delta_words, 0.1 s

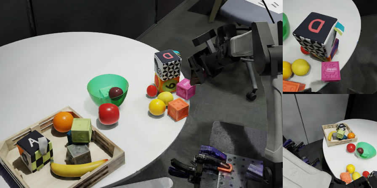R 210 718 1006, -54 65 53, 71 1 71, 74. Camera 822, 0 62 79, 100 0 0

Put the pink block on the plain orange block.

R left 13 down 4 away 7 ccw 1 tipleft 1
